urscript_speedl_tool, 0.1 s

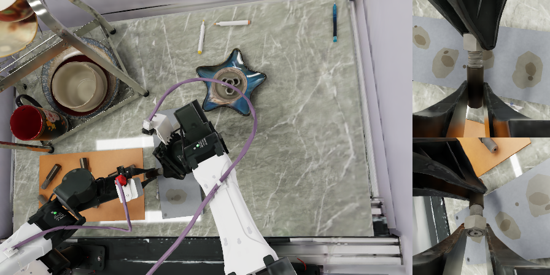R -194 609 -18, -83 52 -20, 21 63 75, 25. L -244 631 -35, 82 50 30, 30 8 -95, 20. Camera 707, -14 98 10, 99 14 0

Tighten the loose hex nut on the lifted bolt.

speedl(in_tool([0.000, 0.000, 0.000, 0.00, -0.01, 1.21]), a=5) # right
rq_move(255) # right
speedl(in_tool([0.000, 0.000, 0.000, 0.00, 0.00, 0.00]), a=5) # left
rq_move(255) # left
